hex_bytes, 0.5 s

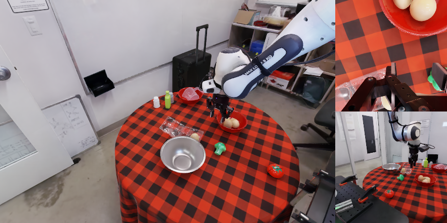R 221 579 654, -1 100 2, 66 2 -75, 56. Camera 699, -2 63 78, 100 4 0

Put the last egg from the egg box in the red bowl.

4EB6D984C8037FD5474D8
